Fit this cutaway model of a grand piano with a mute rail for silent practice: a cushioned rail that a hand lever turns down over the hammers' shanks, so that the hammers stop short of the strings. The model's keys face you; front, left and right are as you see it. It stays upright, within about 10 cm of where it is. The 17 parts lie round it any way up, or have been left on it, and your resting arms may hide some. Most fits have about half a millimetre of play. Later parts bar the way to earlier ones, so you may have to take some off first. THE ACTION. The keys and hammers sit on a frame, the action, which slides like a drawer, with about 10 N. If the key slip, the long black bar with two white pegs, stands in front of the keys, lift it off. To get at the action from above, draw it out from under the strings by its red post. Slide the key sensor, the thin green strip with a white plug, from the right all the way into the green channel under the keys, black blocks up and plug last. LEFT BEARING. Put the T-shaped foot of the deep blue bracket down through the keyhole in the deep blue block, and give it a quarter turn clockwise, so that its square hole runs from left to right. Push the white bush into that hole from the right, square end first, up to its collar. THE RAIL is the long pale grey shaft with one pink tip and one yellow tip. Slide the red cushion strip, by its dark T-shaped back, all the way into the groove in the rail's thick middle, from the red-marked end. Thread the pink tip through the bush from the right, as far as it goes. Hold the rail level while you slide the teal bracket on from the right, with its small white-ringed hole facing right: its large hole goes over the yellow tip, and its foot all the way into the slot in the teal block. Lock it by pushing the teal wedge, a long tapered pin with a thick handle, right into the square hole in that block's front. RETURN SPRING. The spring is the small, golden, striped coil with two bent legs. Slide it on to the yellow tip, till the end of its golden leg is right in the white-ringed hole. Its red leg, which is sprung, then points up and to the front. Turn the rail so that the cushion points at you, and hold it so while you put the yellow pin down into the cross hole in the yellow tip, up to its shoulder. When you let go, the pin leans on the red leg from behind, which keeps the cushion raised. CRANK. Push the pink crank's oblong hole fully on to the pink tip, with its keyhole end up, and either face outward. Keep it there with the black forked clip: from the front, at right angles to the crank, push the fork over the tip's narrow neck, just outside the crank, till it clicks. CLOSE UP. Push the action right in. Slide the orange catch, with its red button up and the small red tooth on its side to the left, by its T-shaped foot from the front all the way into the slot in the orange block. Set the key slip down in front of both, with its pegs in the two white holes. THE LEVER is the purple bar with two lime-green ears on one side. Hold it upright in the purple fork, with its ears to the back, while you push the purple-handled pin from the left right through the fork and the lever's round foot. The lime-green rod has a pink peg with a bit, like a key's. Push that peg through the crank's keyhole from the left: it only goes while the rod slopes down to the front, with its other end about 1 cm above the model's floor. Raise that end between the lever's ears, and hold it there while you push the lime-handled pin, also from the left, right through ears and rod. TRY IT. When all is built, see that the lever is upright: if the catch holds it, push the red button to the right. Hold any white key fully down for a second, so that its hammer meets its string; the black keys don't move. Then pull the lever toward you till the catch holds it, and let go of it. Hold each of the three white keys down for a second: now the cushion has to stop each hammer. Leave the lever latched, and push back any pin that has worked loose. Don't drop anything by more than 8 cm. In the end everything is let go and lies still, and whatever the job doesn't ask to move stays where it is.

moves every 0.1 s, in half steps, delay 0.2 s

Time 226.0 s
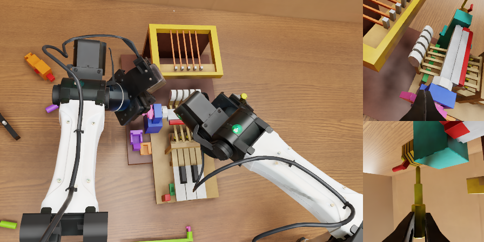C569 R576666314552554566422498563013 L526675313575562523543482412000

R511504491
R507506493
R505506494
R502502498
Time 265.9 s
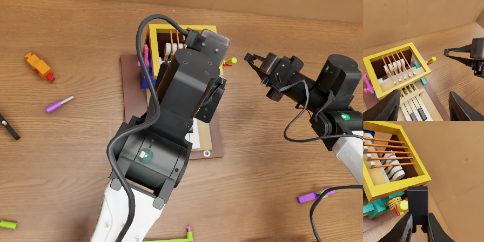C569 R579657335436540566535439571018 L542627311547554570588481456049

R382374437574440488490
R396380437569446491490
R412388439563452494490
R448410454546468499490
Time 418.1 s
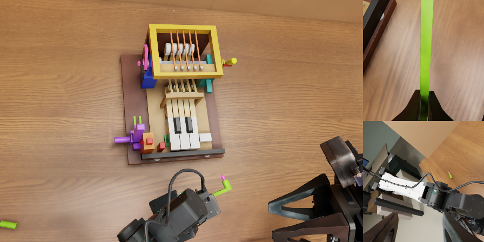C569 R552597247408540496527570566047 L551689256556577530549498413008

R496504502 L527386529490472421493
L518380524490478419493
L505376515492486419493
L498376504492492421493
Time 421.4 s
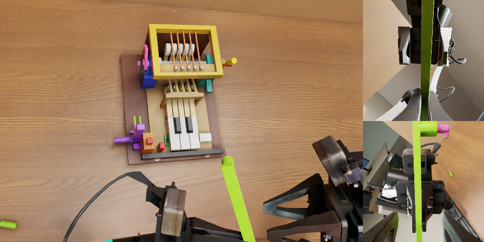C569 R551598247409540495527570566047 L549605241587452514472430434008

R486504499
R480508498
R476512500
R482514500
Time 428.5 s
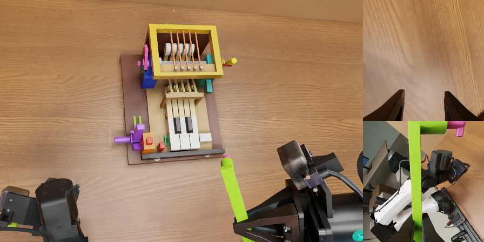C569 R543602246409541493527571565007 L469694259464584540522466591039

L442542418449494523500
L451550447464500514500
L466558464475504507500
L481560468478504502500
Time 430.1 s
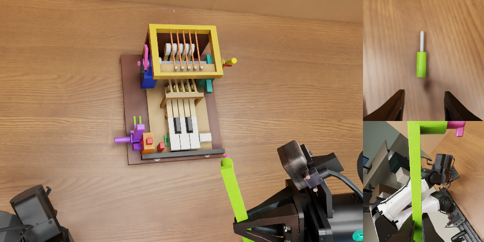C569 R543602246409541493527571565007 L457705244451587510519499598039

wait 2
L494510499500500500508
L488518501500500500508
L484526500
L486528501
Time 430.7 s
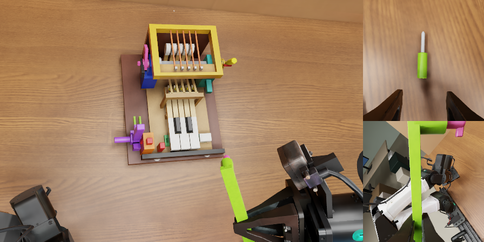C569 R543602246409541493527571566007 L456706244450586510518499598045

L486528501498504498500
L488528501
L488530503
L490530503500506498500
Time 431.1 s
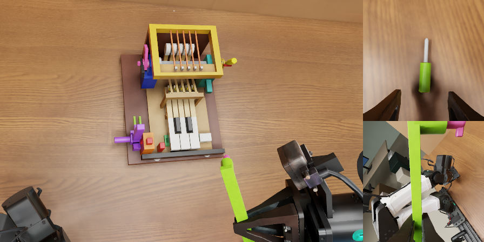C569 R543602246409541493527571566007 L452710244449585509516500599047

L496520504500506496500
L502512502500506496500
L503504506502506496500
L503500506
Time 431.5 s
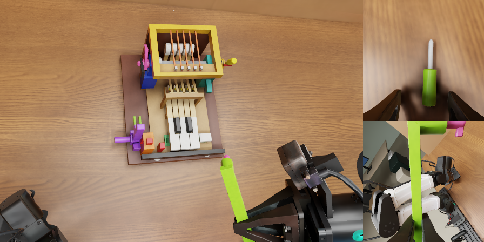C569 R543602246409541493527571566007 L450715243449586508517501599047

L503500506
L501500506
L501498506
L500498504
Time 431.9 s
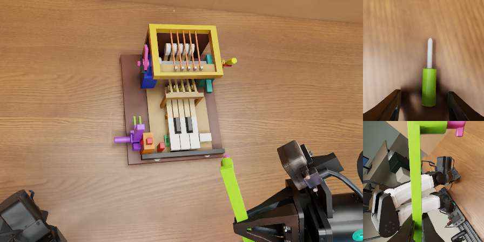C569 R543602246409541493527571566007 L451715243450586509518501598047

L500498504
hold
L500498502500500502460
L498498502500498502460
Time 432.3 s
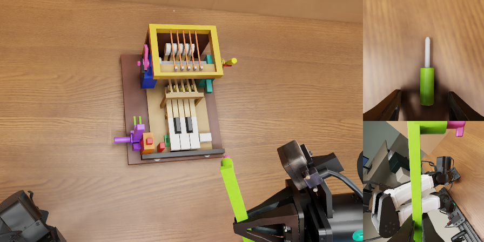C569 R543602246409541493527571566007 L451715243451587510519500598047

L498498502500498502476
L498500498500498500488
L498500498500498502488
L500500500500500502488
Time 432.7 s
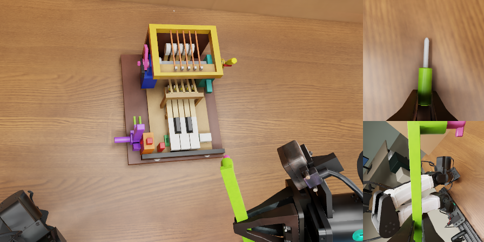C569 R543602246409541493527571566007 L451715244451586510519499598013

hold
hold
hold
hold
hold
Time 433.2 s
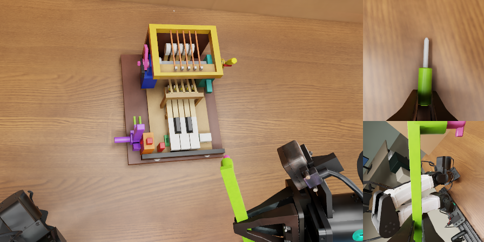C569 R543602246409541493527571566007 L451715244450586510519500598013

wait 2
R479510544495516491493 L494454523506506501490
R459520586492532485493 L487410545512514503490
R449532619488548479493 L487404589512538497490
R456544636485560474493 L495420624511562491490
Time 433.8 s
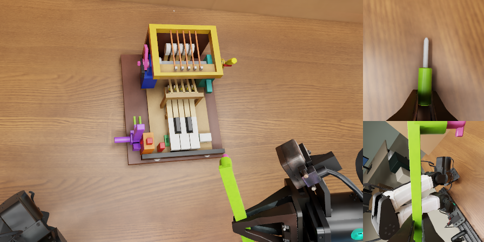C569 R541602247409542494529571565007 L451713243451587509519501598013

R469542640488568477493 L518450633504582482490
R480536639490572479493 L533464632502592480490
R487538643492574479493 L538460639508596485490
R489542648494576479493 L539454645513598487490
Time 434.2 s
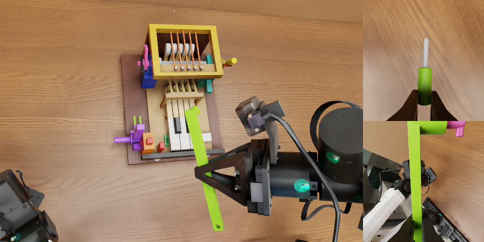C569 R532611266417555511553569549007 L450703259459588524544496590013

R489552646498574478493 L541450647517600492490
R487558643502572478493 L543444649523600494490
R482564637506564479493 L547440650528602497490
R476566630512556479493 L551438648532602497490
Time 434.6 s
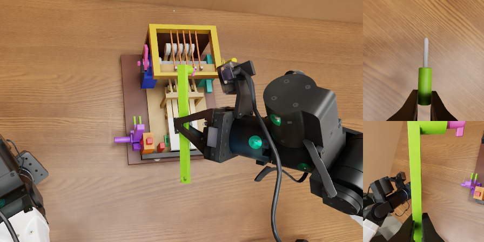C569 R527622289435567536575561524007 L455698282483589542581488557013

R471572620516546478493 L558440641536600500490
R467576609519540476493 L560438637542600502490
R458582592521530474493 L565438629546598503490
R453586582523524472493 L565438625548598505490
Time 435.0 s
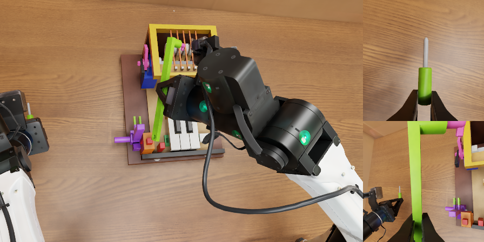C569 R521637307453572551586550509007 L461692303507583556598483513013

R452592571523518470493 L570440618552596505490
R453594565525514468493 L571440612556594506490
R456600558526510466493 L574440602562592504490
R458604552526508466493 L574440596564590505490
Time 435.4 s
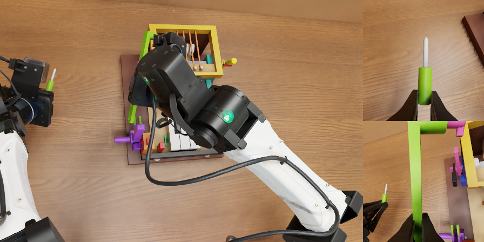C569 R513652317465574558592539506007 L468687319529573563595486472013

R463606546526506464493 L575442586568586503490
R468610541526506464493 L574444580572584503490
R480608534526506464493 L573448568574582502490
R493608529526506464493 L572450560576578500490
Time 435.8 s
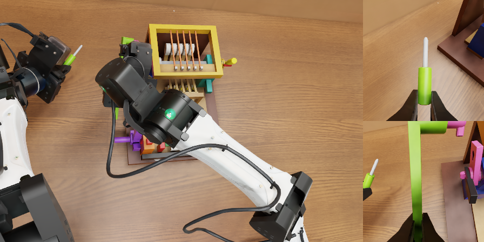C569 R504676324478573565597521509007 L479681337556554563573505432013

R522574524521506470493 L552458538559558498490
R551558515515506473493 L535464516539538496490
R559534512508506481493 L518468504525522495490
R555498510507506489493 L510470503517514494490
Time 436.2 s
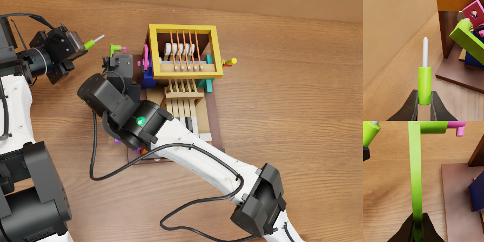C569 R502691327486569571599508511007 L486679344572540557551525418013

R537454516512508499493 L508476503513512495490
R522436520514508503493 L506478503511510495490
R514444516512506503493 L504484502507508495490
R515458514510506501493 L502494500502506496490
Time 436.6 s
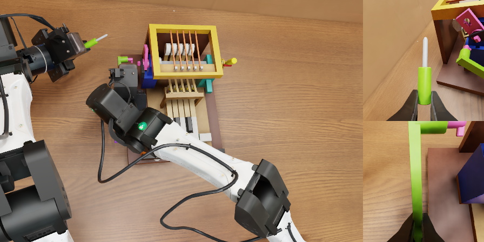C569 R507696326489570570599503512007 L487676345575536556548530417013

R515464512510508499493 L500500500
R515464512510508501493
R513466511508506501493
R509476509506506501493
